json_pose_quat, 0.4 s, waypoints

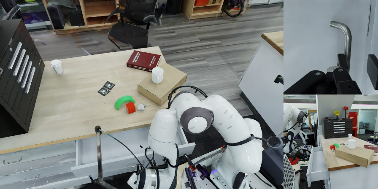R 223 430 -119, 76 -13 -64, -63 12 -77, 28. Camera -189 577 1057, 61 -25 -75, -38 -93 0
{"arm": {"position": [0.223, 0.430, -0.119], "rotation": [0.274, -0.580, 0.695, -0.324], "gripper": 0.028}}

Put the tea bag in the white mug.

{"arm": {"position": [0.203, 0.417, -0.063], "rotation": [0.199, -0.611, 0.728, -0.238]}}
